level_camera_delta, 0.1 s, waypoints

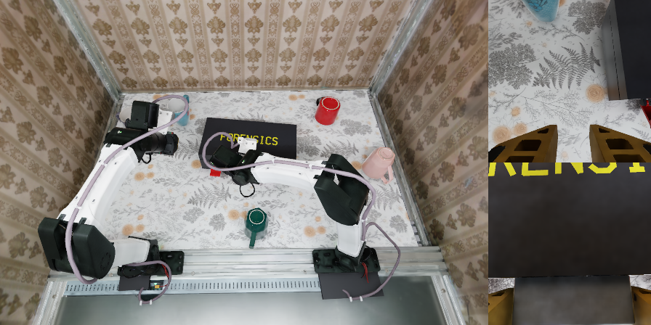R 0 810 464, 7 78 62, 99 1 -12, 70. L -244 700 485, 9 82 56, 99 0 -16, 19. Camera 901, -1 86 51, 100 1 0

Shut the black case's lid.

R500500497500499498496 L499501500501499499501
